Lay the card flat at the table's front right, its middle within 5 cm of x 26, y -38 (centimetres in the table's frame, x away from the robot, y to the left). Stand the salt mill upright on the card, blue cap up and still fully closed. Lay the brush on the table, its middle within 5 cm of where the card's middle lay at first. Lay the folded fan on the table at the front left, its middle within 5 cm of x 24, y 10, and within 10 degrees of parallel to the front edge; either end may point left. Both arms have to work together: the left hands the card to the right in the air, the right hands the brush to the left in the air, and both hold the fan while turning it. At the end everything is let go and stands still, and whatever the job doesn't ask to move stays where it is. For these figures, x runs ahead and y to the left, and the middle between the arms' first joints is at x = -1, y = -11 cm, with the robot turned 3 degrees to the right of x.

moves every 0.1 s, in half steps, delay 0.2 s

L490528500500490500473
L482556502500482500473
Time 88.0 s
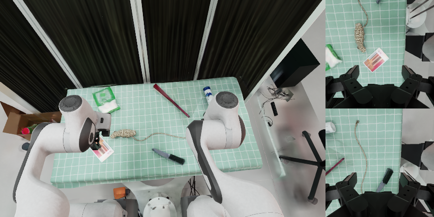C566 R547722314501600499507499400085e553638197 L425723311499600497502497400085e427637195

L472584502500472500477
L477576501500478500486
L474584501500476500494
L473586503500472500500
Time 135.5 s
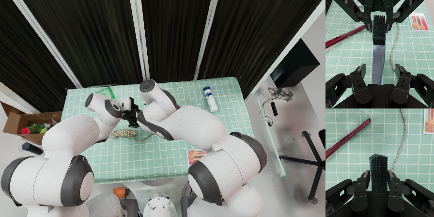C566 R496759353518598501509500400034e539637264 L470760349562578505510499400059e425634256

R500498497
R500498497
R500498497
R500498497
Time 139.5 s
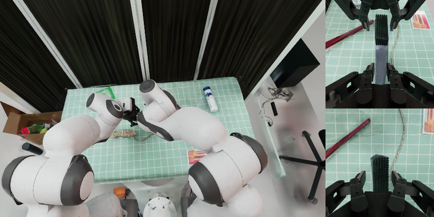C566 R496759352518598501509500400052e539636264 L470760349561579505509500400024e425634257

L503498502
L503498502
L503498502
L503498502
L503498502
R508486503502502501500 L472500497
R515472503 L443500494
R524456505502504501500 L415502488
R523460502 L422502486
R529464501499504502500 L417508475
R530470499497504500500 L418510466
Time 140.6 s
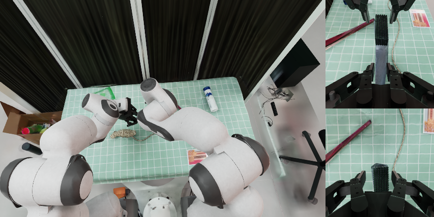C566 R496756354516599503507502400052e540636262 L464760349562578507510501400024e424634256

R533472502496506502500 L410514460
R528480498 L427512465
R529486501497506500500 L426514459
R528490503498508503500 L423516453
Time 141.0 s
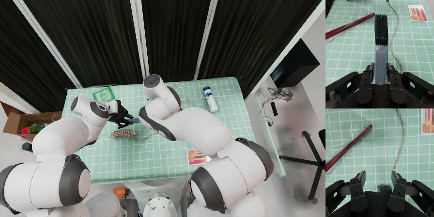C566 R499751355515599503502503400052e541635260 L453761347563578507510501401024e423633254

R531494505499510504500 L415518447
R527496504498508503500 L429514454
R527504507499512504500 L426516452
R525512510501514506500 L426516449
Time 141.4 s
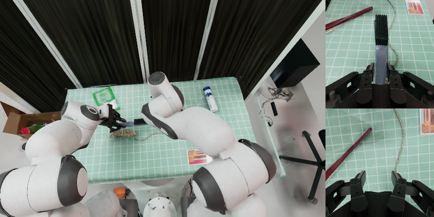C566 R502750356513599502497503400052e542634259 L442763342562578507510501401024e422633252

R524520515504518508500 L417518444
R520520514504516508500 L432516451
R520528514504518508500 L428516449
R520534514503520510500 L427516448
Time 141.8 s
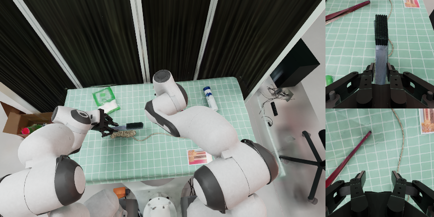C566 R506750358510599502491503400052e543634259 L432764336562578508510501401024e420633251

R522538518503522510500 L417518444
R517534514503518507500 L433516452
R518534516503520507500 L430516450
R517536517503520510500 L428518449
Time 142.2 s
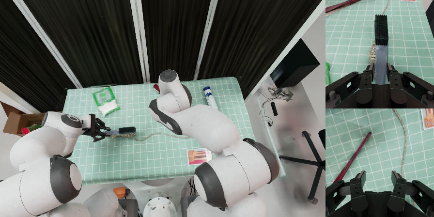C566 R509753361507600503481504402052e543635261 L421766331562578508511501401024e418633250

R520538520505522511500 L419520445497504500490
R518534516504518508500 L433518452
R520536517504520508500 L430524453
R522538518503524510500 L429530452496504499490
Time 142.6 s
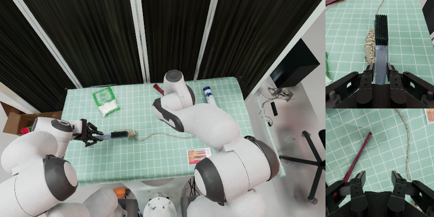C566 R512756363503600504472505404052e544635263 L411768325562578508511502401024e416633249

R520538520503524510500 L432534454496506499490
R527544524503528512500 L435546456494504498490
R531550529505532513500 L441554463494504498490
R534554532507536515500 L456566476495504497490
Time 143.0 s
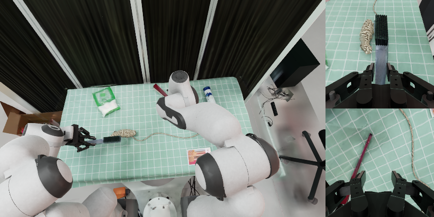C566 R515759366499600505461505408052e545637266 L401770319561579508511502401024e412633248

R538556532507536515500 L468576487497504498490
R535554530505534513500 L478580497
R530550526505532513500 L483578500496504502490
R523544523505528511500 L484570501
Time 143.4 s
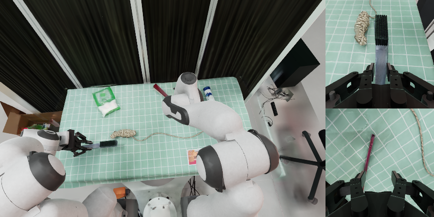C566 R520765371493599509446504416052e547638270 L396776315562578508511501401024e407635251

R514532515503518507500 L485554504
R511528513503514507500 L487548505
R509524511503514507500 L487544505
R510522514503514507500 L489542505
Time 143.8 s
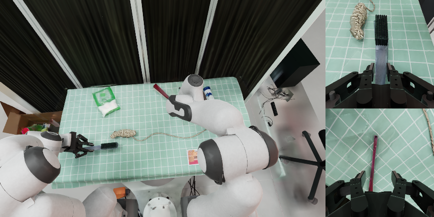C566 R524770374489599512436502423052e548640274 L396783314563578506510500401024e402638255

R511524513502514504500 L489542505
R511526513502512504500 L489544505
R510526514502512504500 L491544506
R507524510502510504500 L491540506
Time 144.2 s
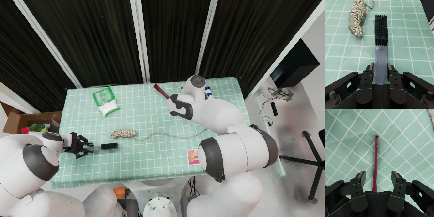C566 R525771376487598514431501428052e549641275 L396786314563578506510500400024e400639257

R506520509500508503500 L493534507
R503516507 L493528507
R500512507 L493524507
R498512506 L493524507
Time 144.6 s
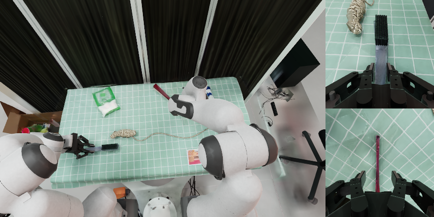C566 R527773377486598515428500430052e549642276 L395788314563578506510500400024e398640259

R498512506 L494520505
R498512506 L496516502
R499508504 L497508500
R499504504
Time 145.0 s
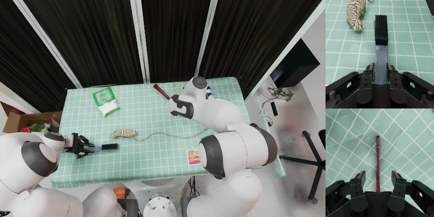C566 R527774377486598515427500431052e549642277 L395790315562578506509500400024e397641260

hold
L500496497
L500496497
L500496497
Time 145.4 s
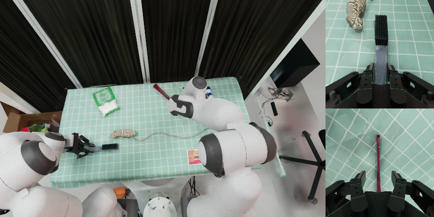C566 R527775378486598515427500431052e549643278 L395791315562578506509500400024e396642261

L500496497
L500496497
L500496497
L500496497
L500496497
L500496497
L500496497
L500498497
L501498496
L502500497
L503500495
L503500495
L502500497
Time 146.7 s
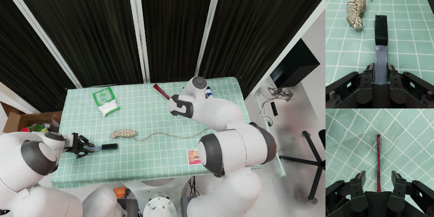C566 R527775378486598515427500431052e549643278 L394791315562579505509500400024e396642261

hold
hold
hold
R498524499500500500490 L500498500500500500527
R497550500500500500490 L500496500500500500527
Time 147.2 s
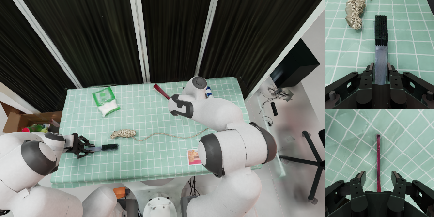C566 R527775378486598515427500431052e549643278 L394791315562579505509500400024e396642261

R497570500500500500494 L502496501500500500527
R497584505 L503496500500500500518
R497586508 L503498500500500500510
R496582509 L503498500
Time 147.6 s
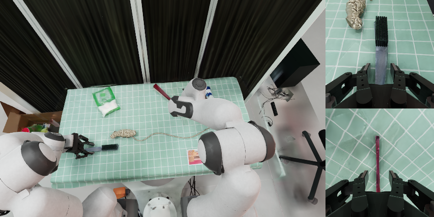C566 R527779377486598514427499432042e549645280 L394791315561579505509500400045e396642260

R496558512 L503480500
R497536515 L502462501
R497518518 L502438501
R497508518 L501426498
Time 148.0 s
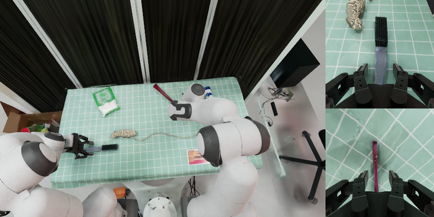C566 R527789376486598514426498433042e550649286 L394790315561579506509500400051e397641259

R498506513 L501428498
R499506509 L502436497
R502508504 L503448495
R503506500 L505458493
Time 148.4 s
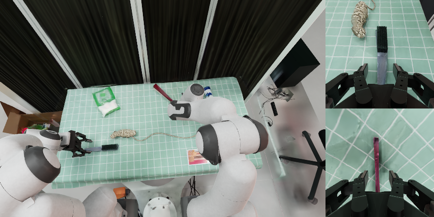C566 R526790378486598515426499432042e549650288 L394780315561579506508501400051e403637255

R503502500 L503466492
L502472494
L502476497
L502478497
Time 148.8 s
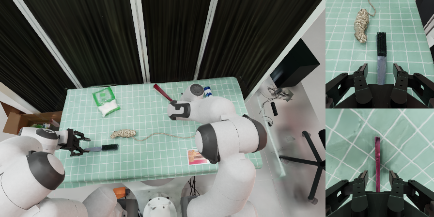C566 R526791378486598515427500432042e549651288 L394774315561579506508501400051e407635251

L502480497
L502480497
L501486498
L501490498
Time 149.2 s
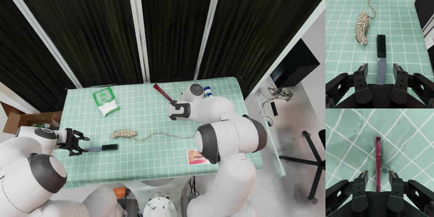C566 R526791378486598515427500431042e549651288 L394771315561579506508501400051e409634249

L501496498
hold
hold
hold
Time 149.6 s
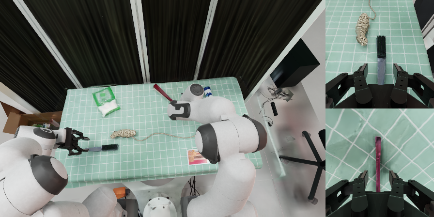C566 R526791378486598515427500431042e549651288 L394770315561579506508501400051e410633248

hold
hold
hold
R501498498500502500460 L499500502500500497506
R501498498500502500460 L499500502501500498506
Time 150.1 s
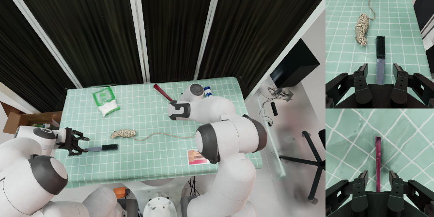C566 R526791378486598515427500431042e549651288 L394770314561579505509500400051e410633248

R501498498500502500462
R501498498500502500471
R500498497500502500481
R500500497500500500489
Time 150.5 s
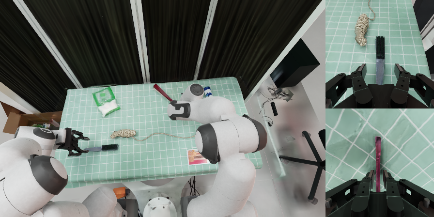C566 R526791378486598515427500431015e549651288 L395769314562579505509500400057e410633248

R500500497500500500489
R500500497500500500489
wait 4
R500484497 L522494521502510504500
R501466498 L543484540503518510500
R501452498 L563478557505524513500
R500456497 L554480548504520515500
